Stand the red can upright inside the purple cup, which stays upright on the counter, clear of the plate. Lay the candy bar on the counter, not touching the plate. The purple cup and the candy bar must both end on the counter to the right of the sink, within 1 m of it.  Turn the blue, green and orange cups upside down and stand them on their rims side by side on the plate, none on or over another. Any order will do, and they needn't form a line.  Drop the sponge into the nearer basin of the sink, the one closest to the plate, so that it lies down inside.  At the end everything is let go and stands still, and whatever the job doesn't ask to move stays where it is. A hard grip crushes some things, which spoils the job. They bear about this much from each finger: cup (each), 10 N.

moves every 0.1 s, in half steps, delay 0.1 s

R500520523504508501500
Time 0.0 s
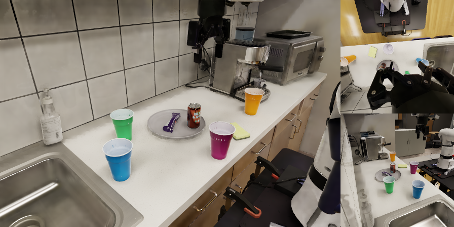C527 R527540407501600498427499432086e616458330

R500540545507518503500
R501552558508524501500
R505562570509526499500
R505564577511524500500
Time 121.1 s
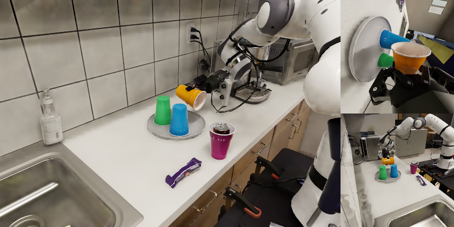C527 R517597482419521446504409459072e591512426

R498494516631470588500
R498496516632470586500
R495496518634472587500
R480506507595480564500
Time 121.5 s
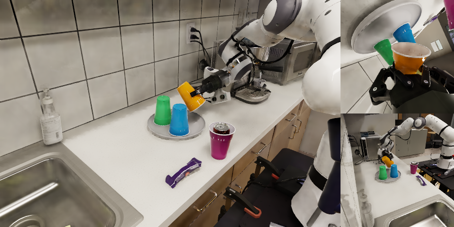C527 R517597482419521445544460419072e595513426

R467516496560490540500
R459530489532496523500
R457538484520498514500
R464546486514500509500
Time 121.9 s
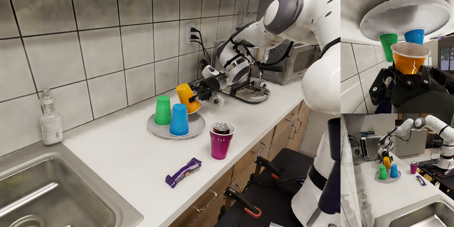C527 R514600481418520446554493416072e595515426

R471552491512502507500
R481542499511502506500
R488530504511502506500
R492520510511502506500
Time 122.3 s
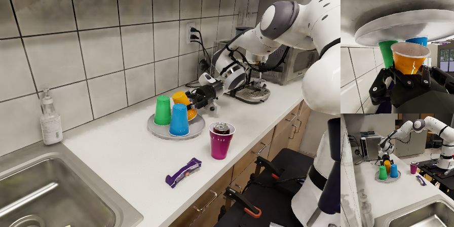C527 R510608478418520446554494416072e594519427

R494514515512502507500
R500510522514500503500
R505508526515500499500
R511508528518500498500
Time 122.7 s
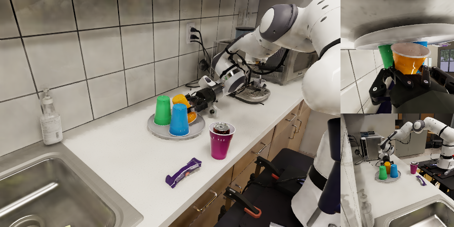C527 R510611478418520446554494416072e594520428

R513510527517500496500
R510508523516500497500
R511510521514500497500
R509512521514500497500
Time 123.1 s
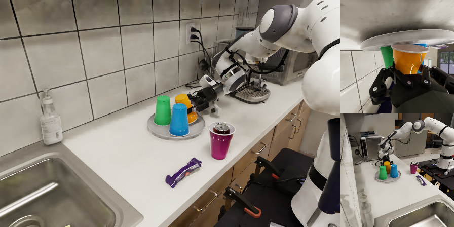C527 R512612480419523446554495416072e594520428

R508512518514500497500
R508514518514500497500
R508516518514500497500
R504512517513500499500
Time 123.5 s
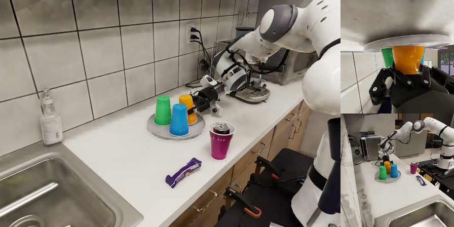C527 R514613481419526447554495416072e594520428

R501506515513500501500
R499502515512500502500
R498502512512500502500
R498502512512500502500
R498502512512500502500
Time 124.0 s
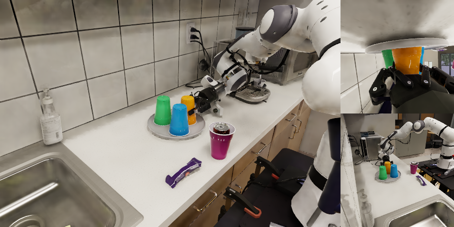C527 R514615481419527448553496416072e594521428

R498500510510498502500
R499498508506498502500
R500496506
R499498502
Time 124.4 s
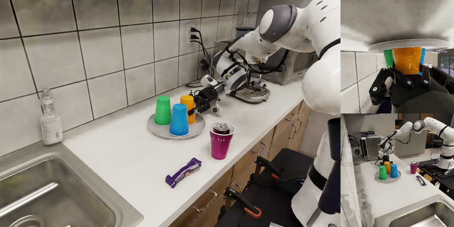C527 R514615483419529448554500416072e594521428

hold
hold
hold
R501500498498500499514
R501500498498500499514
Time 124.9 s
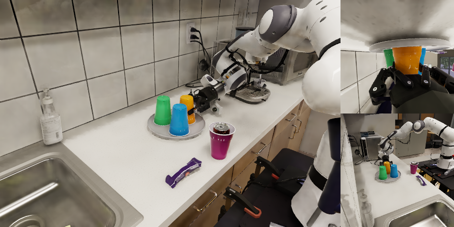C527 R514615483419529448554500416073e593521428

R501500498498500499511
hold
hold
hold
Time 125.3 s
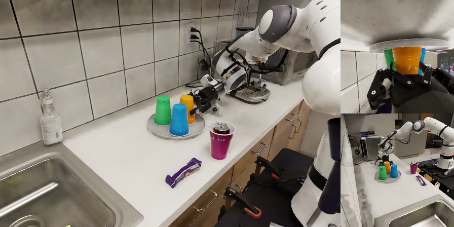C527 R514615483420529448554500416086e594521428

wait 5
R519486512
R538474523
R559448537
R573424549
R558394539
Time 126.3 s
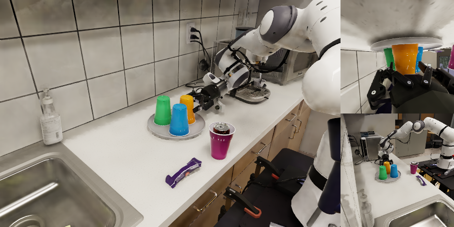C527 R519612485420529448555499416086e595520428

R538374525
R515362510
R500356500
R495394492
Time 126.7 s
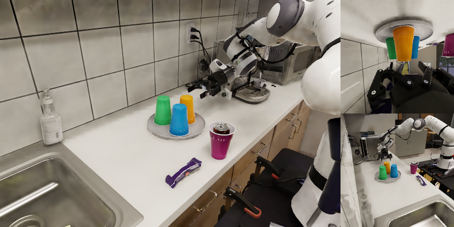C527 R525595491420529448555500416086e598515426

R497434486
R499470485
R499488485497504503500
R500492489499504504500
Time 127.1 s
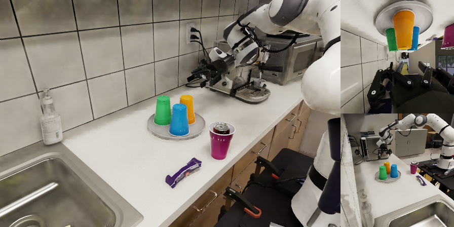C527 R524586491421531447556500417086e598508424

R501490492499506504500
R500488496500506504500
R498488499
R497492503
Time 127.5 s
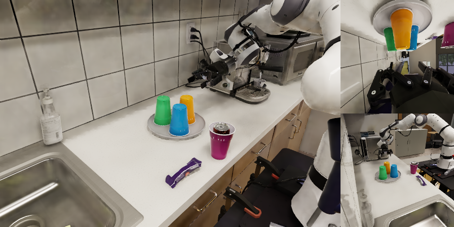C527 R525585489420529447555498416086e599507424

R495498502
R495502502
R497504501
R499504502
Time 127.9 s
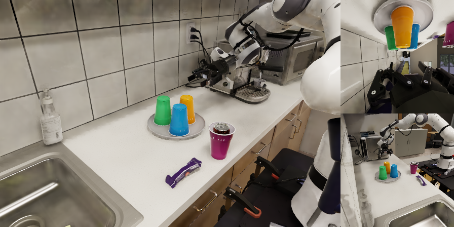C527 R525584489419529449553499415086e599505423

R501504503
hold
hold
hold
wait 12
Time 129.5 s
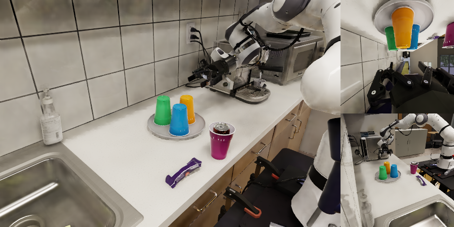C527 R525584489419529449553500415086e599505423

hold
hold
hold
hold
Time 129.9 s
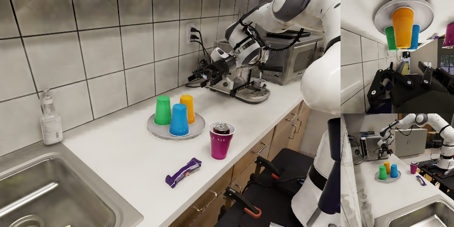C527 R525585490419529449553500415086e599505423

done
